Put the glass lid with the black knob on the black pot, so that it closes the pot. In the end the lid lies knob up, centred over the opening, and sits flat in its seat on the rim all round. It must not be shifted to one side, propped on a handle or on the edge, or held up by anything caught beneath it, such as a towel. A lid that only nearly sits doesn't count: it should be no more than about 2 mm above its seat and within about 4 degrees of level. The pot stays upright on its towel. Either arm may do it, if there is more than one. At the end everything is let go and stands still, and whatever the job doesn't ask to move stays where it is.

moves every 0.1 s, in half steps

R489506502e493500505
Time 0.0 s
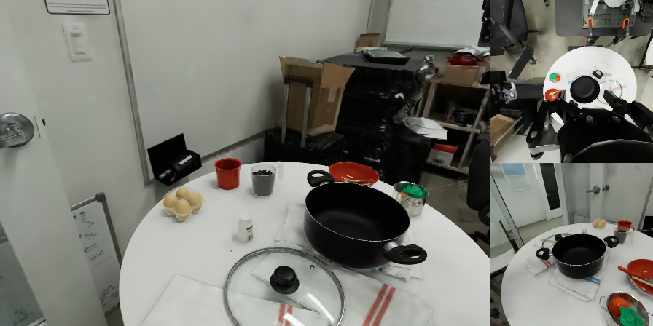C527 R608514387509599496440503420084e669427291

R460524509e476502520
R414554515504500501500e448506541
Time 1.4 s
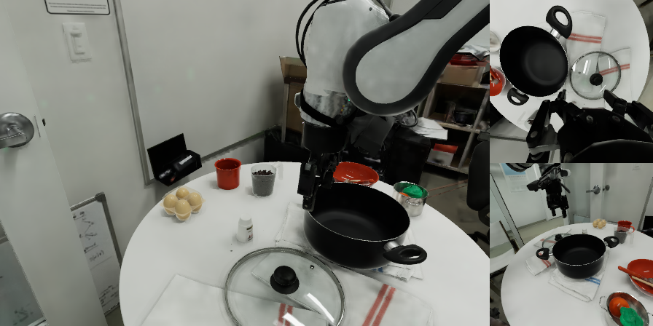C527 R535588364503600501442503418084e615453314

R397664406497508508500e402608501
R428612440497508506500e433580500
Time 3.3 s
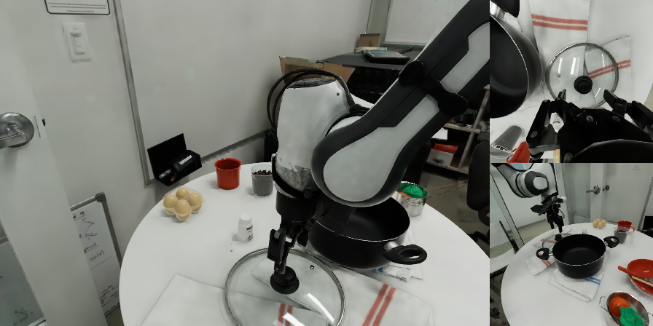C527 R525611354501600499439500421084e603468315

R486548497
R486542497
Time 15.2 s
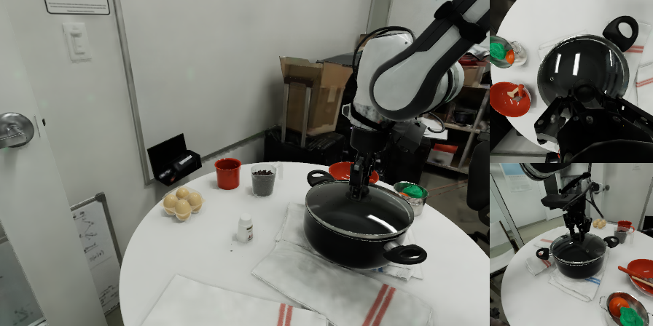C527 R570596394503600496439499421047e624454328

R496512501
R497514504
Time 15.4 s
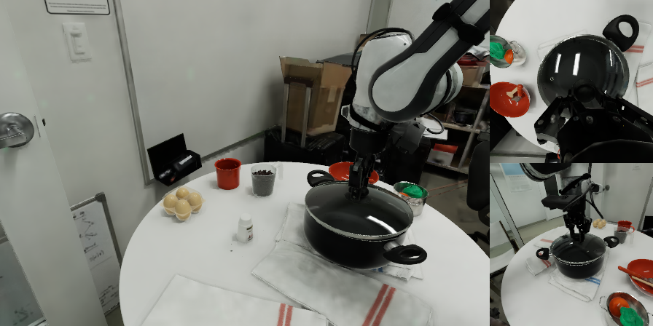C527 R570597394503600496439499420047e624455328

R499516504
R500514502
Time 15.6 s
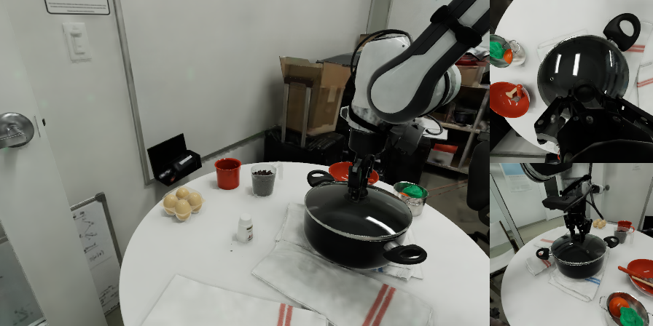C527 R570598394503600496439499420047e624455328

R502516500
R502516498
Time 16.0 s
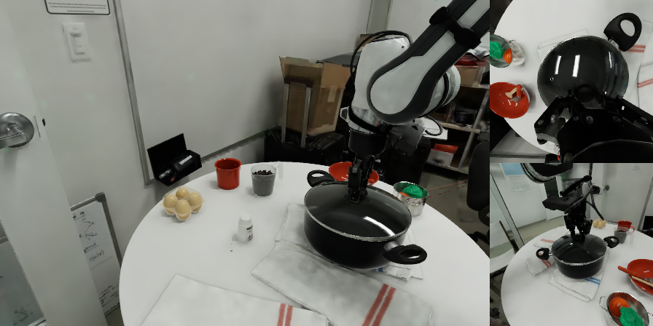C527 R570598394503600496439499420047e624456329

R502516498
R502514498
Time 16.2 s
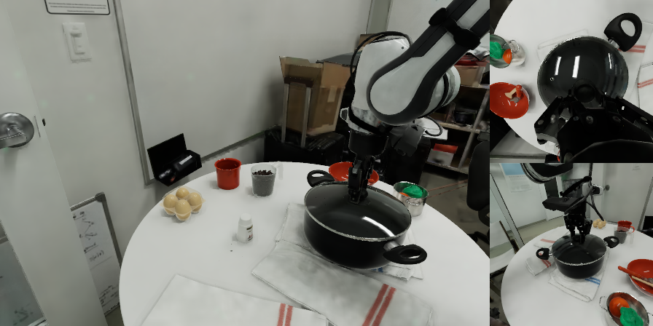C527 R570599394503600496439499420047e624456329

R500514500
R500512500
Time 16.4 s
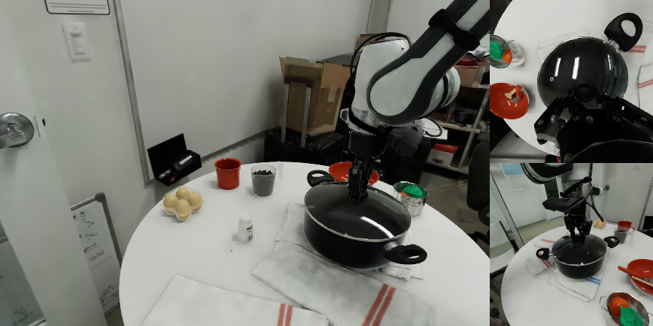C527 R570599394503600496439499420047e623456329

R500510500
R500510500
R500510500
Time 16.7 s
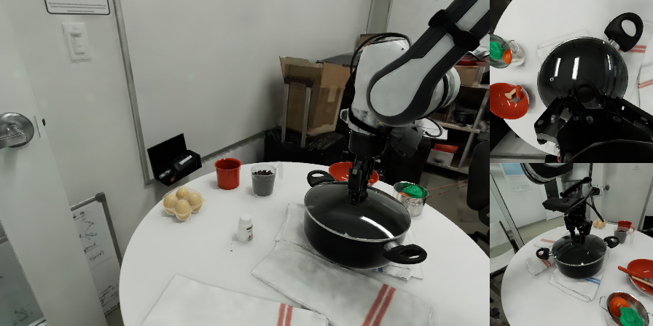C527 R570599394503600496439499420047e623456329

R500510500500500500519
R500508500500500500519
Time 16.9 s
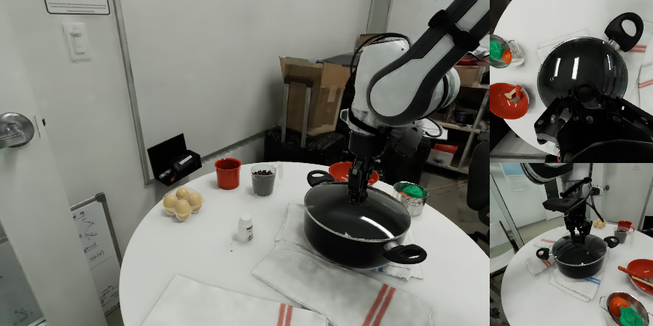C527 R570599394503600496439499420050e623456329

R500508500500500500519
R502506500500500498512
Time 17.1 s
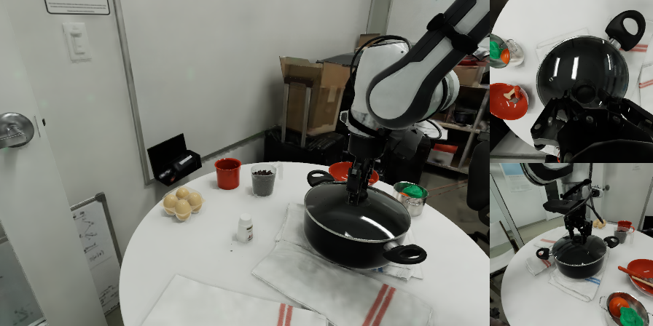C527 R570601394503600496439499421065e623457329

hold
R500494500
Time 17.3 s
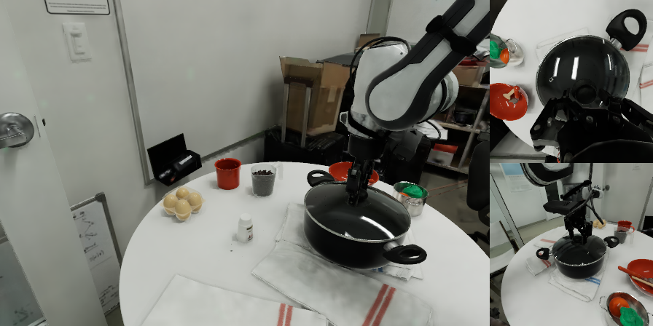C527 R570601394503600496439499421066e623457329

R502494498
R502496498
R502496498
R502496498
R502496498
R503496496
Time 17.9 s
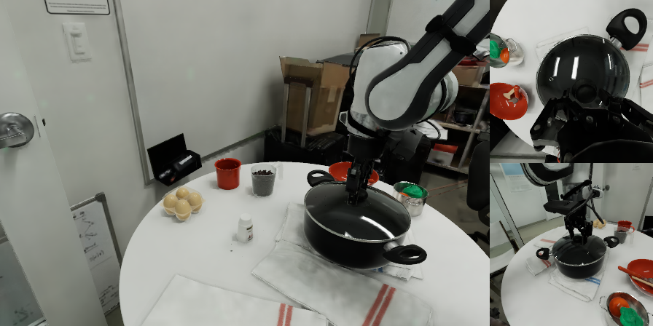C527 R569601394503600496439499421066e623457329

R505482497500500498518
R505468497500500498518
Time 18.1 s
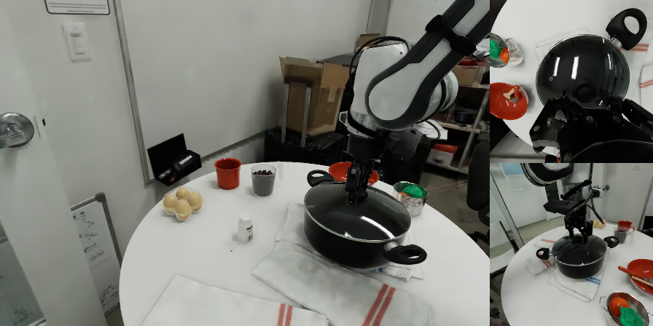C527 R569600395503600496439499420074e623457329

R505440497500500498515
R507416495498500498506
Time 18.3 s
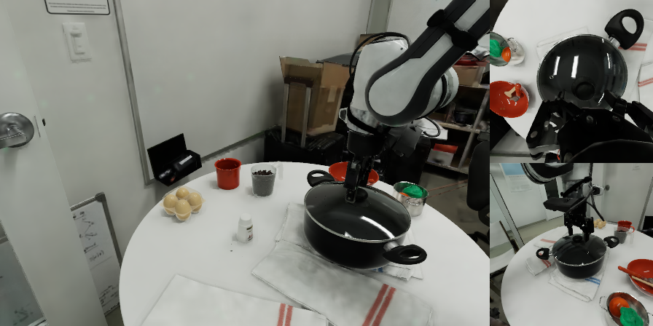C527 R569598395502600496439499420084e624455328

R509398496
R511388494
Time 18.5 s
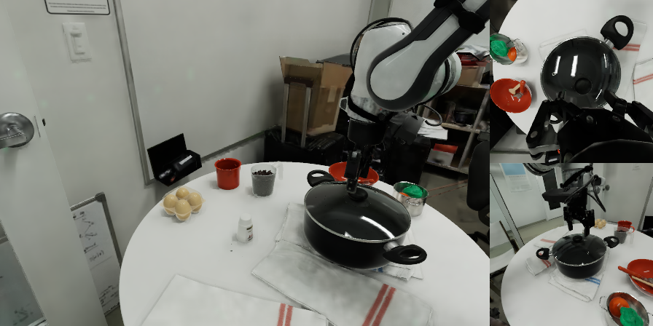C527 R568591395502600496440498420084e626452327

R514396492
R514408488
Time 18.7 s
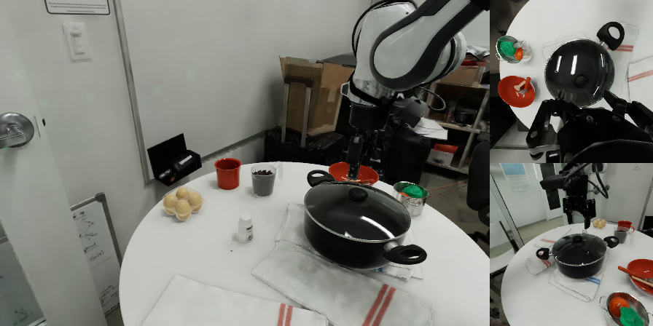C527 R568583396502600496440498420084e628449324

R517432487
R517452487
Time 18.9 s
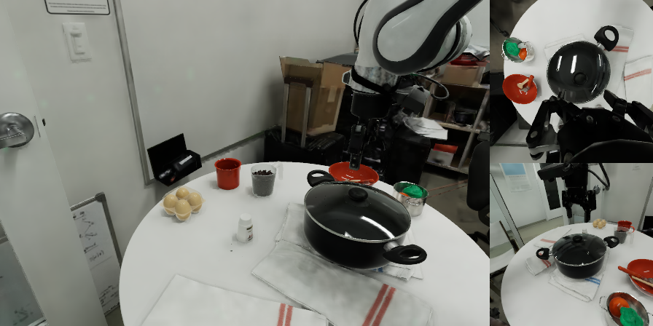C527 R568578396502600496440498420084e630447323

R519474487
R519488487
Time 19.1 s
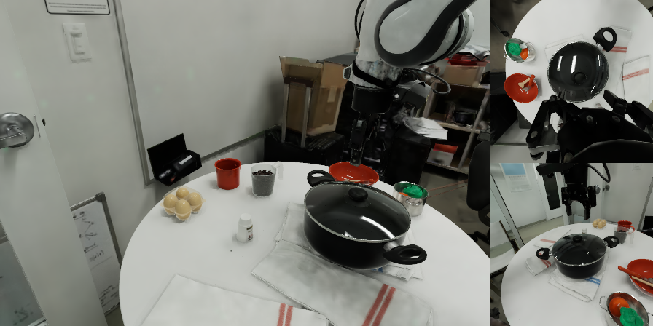C527 R568576396502600496440498420084e631446322

R519494487
R517496487
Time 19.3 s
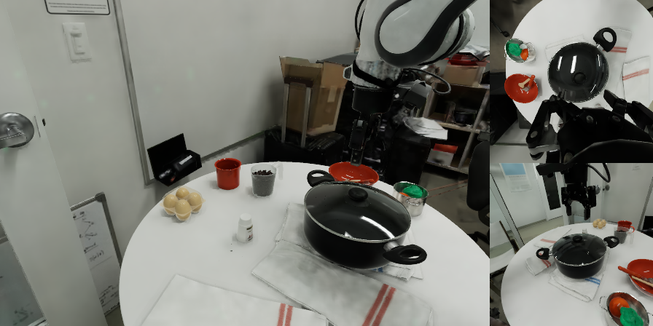C527 R568576396502600496440498420084e631446322

R517494487
R514494488
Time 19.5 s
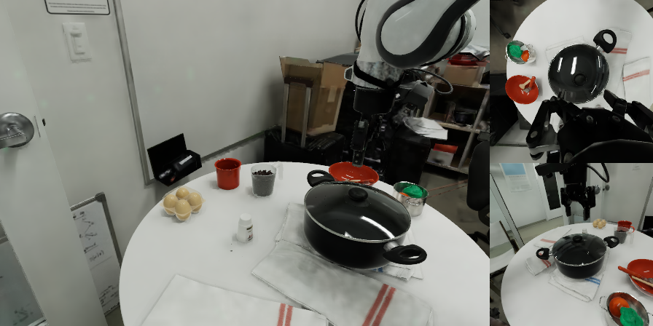C527 R569576395503600496440498420084e631446322

R510494492
R505494495
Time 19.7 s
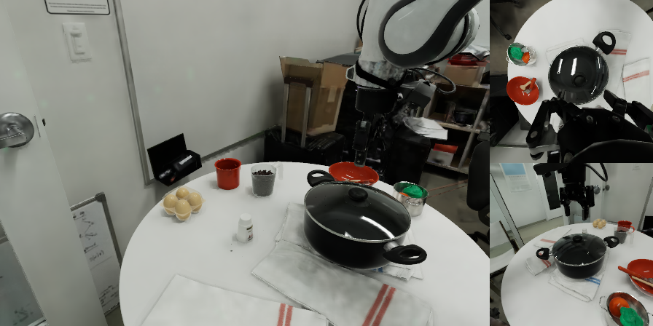C527 R570576394504600496440499420084e631445321

R502496498
hold
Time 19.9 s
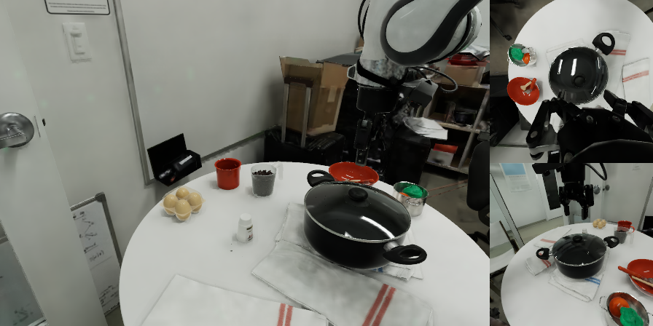C527 R570575394504600496439499421084e632445320

hold
R498504502
R498504502
R498502502
R498502502
R498502502
R498502502
R498502502
R497502504
R497502504
R497502504
R497502504
R497502504
R497502504
R497502504
R497502504
R497502504
hold
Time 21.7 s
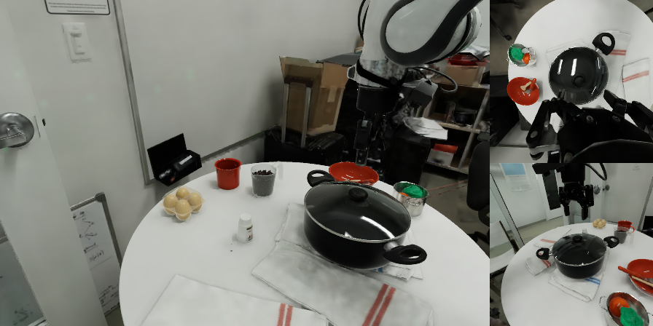C527 R570575394504600496439499421084e632445320

hold
hold
